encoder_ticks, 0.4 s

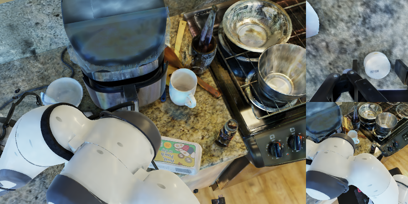R joints 37 40 21 -104 -23 140 19, 343 546 18, 0 0 -100, -80 61 0, 61. Camera 57 113 1070, 42 -1 -91, -3 -100 0
2474,2508,2292,862,1789,3640,2259,61

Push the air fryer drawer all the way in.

2461,2482,2307,855,1801,3616,2250,61
